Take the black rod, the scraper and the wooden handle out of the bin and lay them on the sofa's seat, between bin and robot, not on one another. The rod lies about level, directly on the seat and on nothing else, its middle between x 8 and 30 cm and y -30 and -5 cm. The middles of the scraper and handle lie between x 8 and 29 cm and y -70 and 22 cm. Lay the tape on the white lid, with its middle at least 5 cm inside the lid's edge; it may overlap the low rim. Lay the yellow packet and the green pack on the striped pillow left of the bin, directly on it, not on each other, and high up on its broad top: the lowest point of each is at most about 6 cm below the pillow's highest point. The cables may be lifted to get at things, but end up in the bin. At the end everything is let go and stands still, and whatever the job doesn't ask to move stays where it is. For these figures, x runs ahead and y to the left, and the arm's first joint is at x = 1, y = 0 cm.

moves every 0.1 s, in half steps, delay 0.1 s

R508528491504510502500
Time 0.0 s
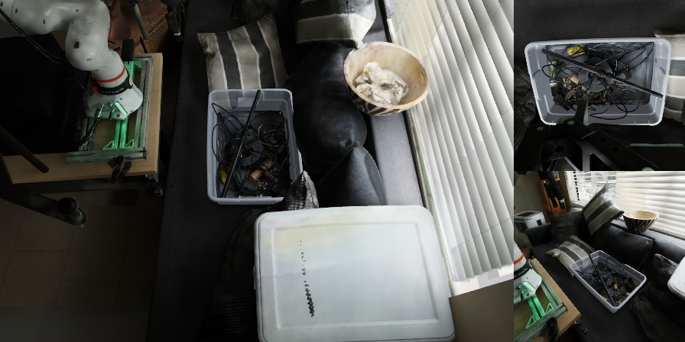C564 R441705474506600492500508600087e318636467

R516554481509522505500
R522574476511528507500
R527588472516534510495
R531592474519538510495
R530586477519538510495
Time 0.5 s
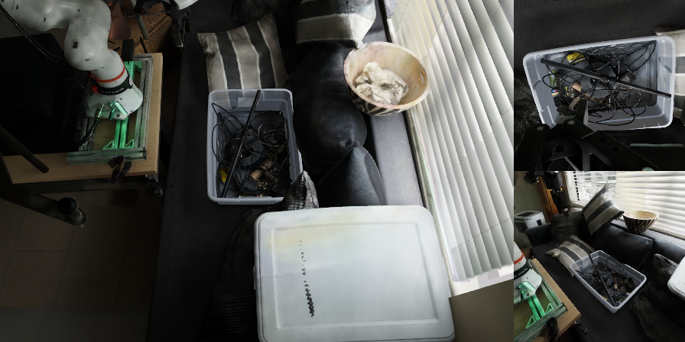C564 R444715471503600495511504599084e323633469

R529586476518538509500
R529586476518538509500
R528582477518538509500
R529586476516538510494
R531588474516540510494
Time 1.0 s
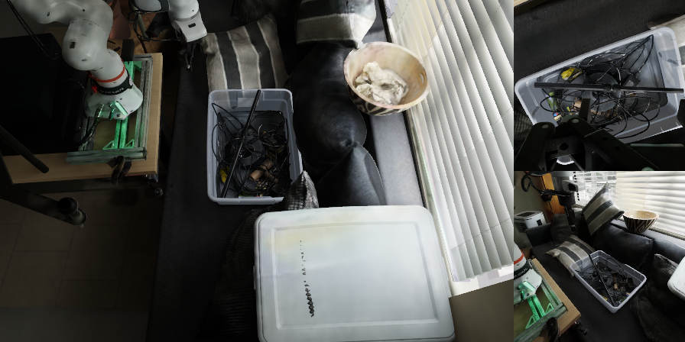C564 R448729466498600504530497595082e336625470

R531584474516538510495
R531588474516538510500
R532588473516538510500
R532582473516538510500
R535584470516538510495
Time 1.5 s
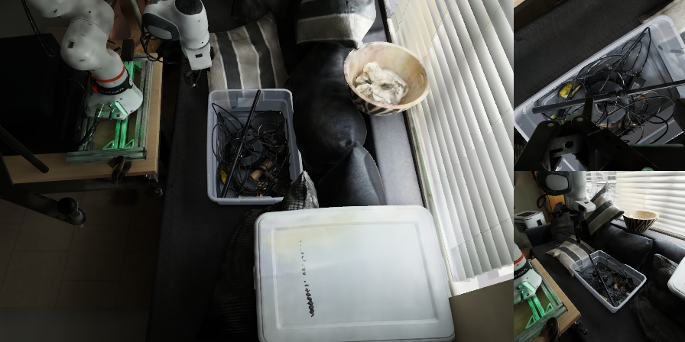C564 R452747461495599515552490585076e357619468

R540584469516540510495
R541580468513536510495
R540584467515536511500
R541588465516534510500
R541584465515532508500
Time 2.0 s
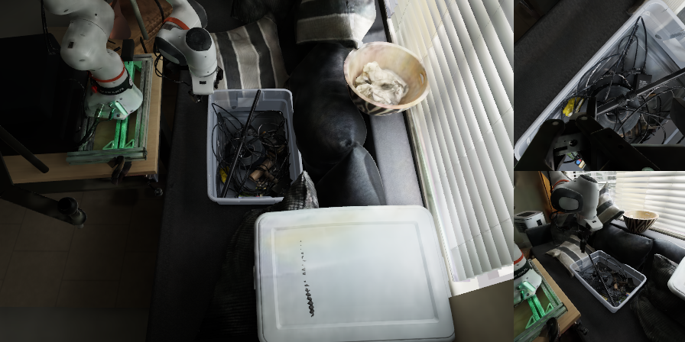C564 R456762457494597525571487569071e378618464

R542588462515532508494
R542590462515532508494
R540586464514530507495
R540590461514530507500
R542592460514532507500
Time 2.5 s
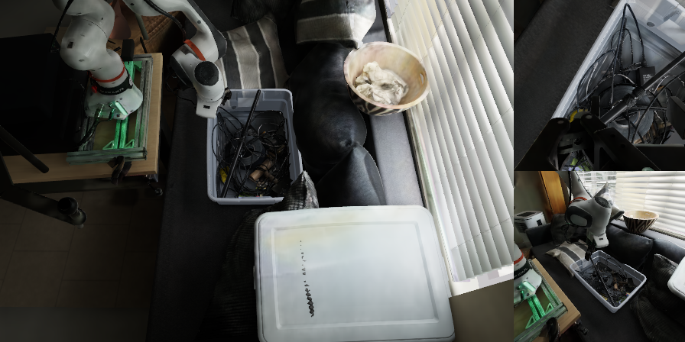C564 R461777453495593535585486551065e400624460

R540588461514532507500
R542590462514532507495
R541592465514532507495
R542588472515530506495
R542590475518530506500
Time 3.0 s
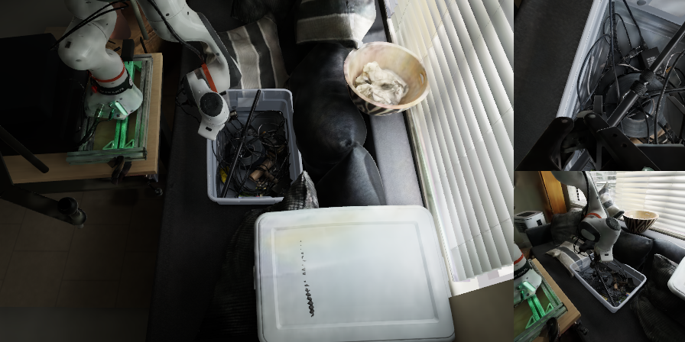C564 R466793446498591542595488530061e418634454

R543590474519532505500
R542586475518532503500
R543588477518534503494
R544592481519534505494
R541582487517532504495
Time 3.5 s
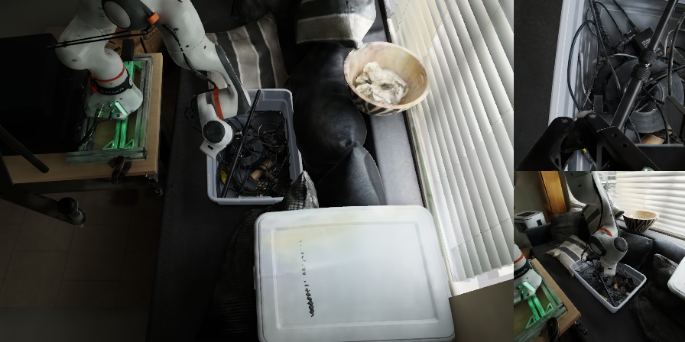C564 R471809441503587550599491509058e430648446

R541584502518534506500
R541582518518536506500
R539574527516536507500
R534564531515532506500
R530550530512526505500
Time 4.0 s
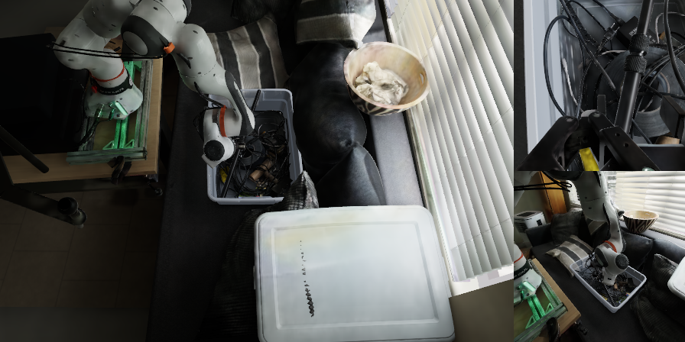C564 R475824443510582556599496489055e438662439

R526538525510522502500
R524528519507520502500
R523522515507518502500
R519518510504516502500
R519516507504514502500
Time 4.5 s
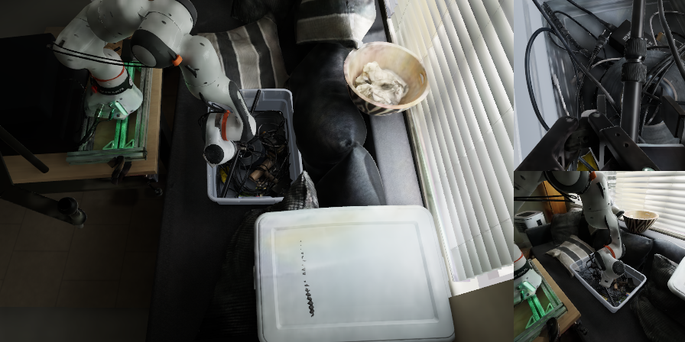C564 R477831448513580559598499479055e440669437

R518516509504514502500
R518516509504514502500
R516516507503512500500
R513512503503510500500
R513506500500508500500
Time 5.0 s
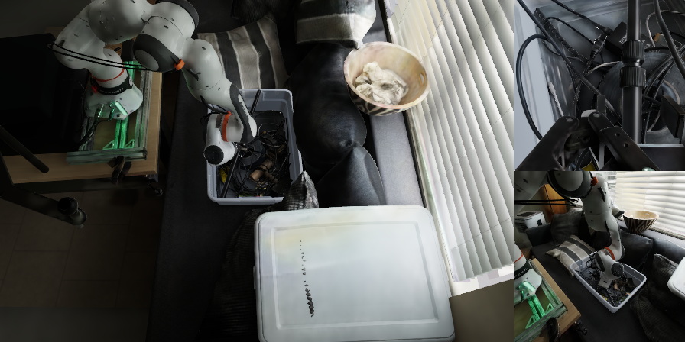C564 R478833450515579560597500475055e441672437

R513504497500508500500
R513500497500508500500
R513500497500506500500
R509500498
R506500498
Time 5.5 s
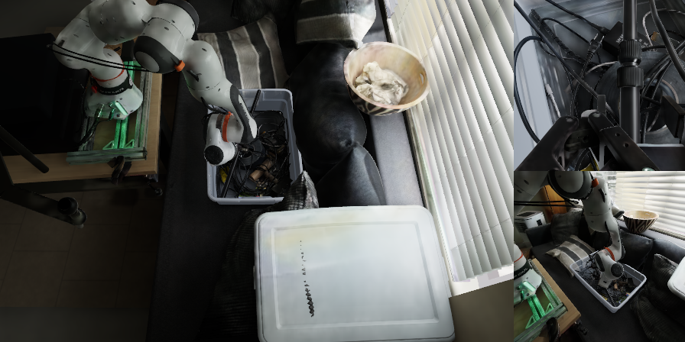C564 R479834450516579560596501473055e441673436

hold
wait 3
R506516513
R512530524
R514542532
R514548535
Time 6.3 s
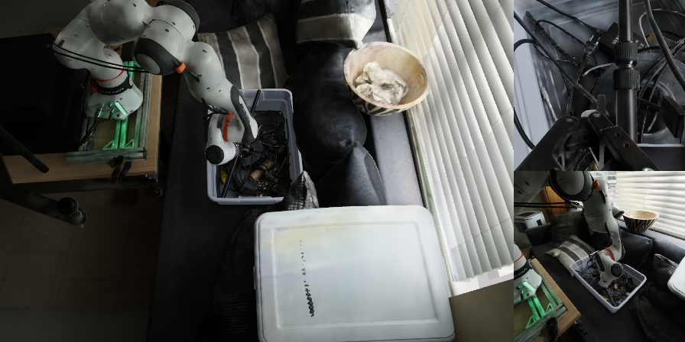C564 R481836451518578560596501471055e442674436

R509538524
R507534520
R507530518
R507526518
R506520513
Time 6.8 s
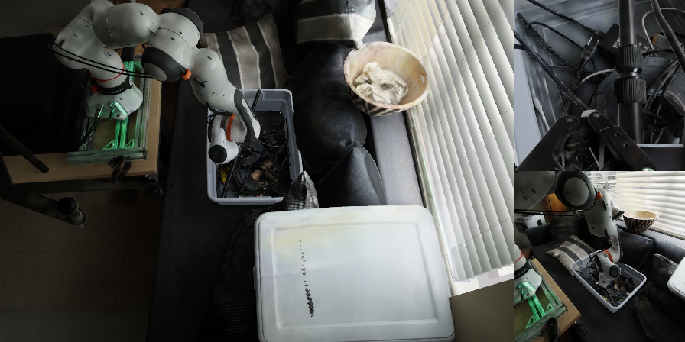C564 R482842456518578560595502470055e444680436

R503518513
R503518510
R502518512
R502518512497494497500
R503518513497494497500
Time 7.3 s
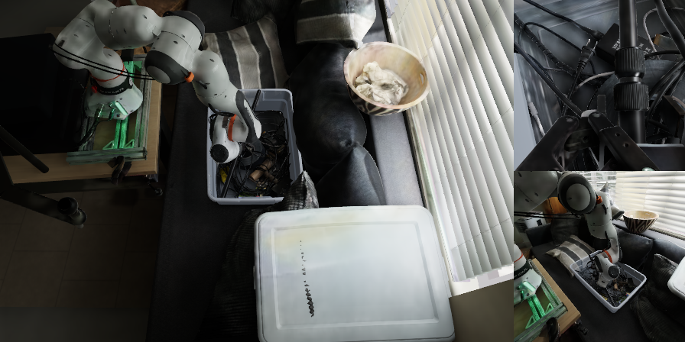C564 R483845458518578560595502469055e445683437

R502516512497494497500
R501512507497494497500
R498508504497494497500
R498504501497494497500
R498502501497494497500
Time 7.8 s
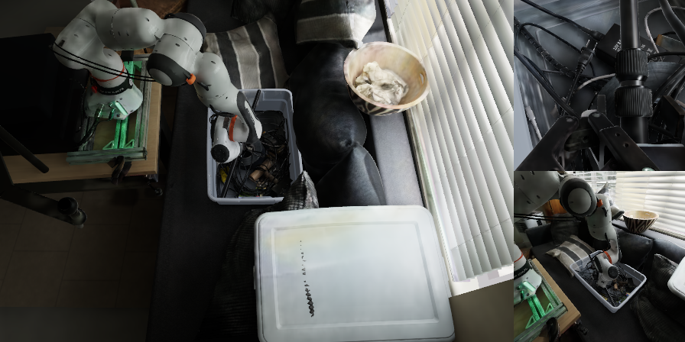C564 R484847460518578560595502469055e445686437

R498502501497494497500
R498502501497494497500
R498502501497494497500
hold
R496502498
R496502495
